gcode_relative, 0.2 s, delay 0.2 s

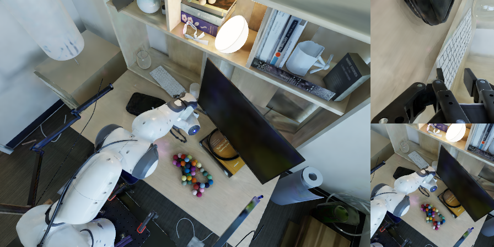R 780 244 41, 44 79 -43, 20 38 90, 32. Camera 282 -257 1076, 35 29 -89, 64 -76 0

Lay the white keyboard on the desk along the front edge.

G91 G1 X-0.1 Y-0.3 Z0.3 A-0.1 B-0.4 C-0.3 S32.2
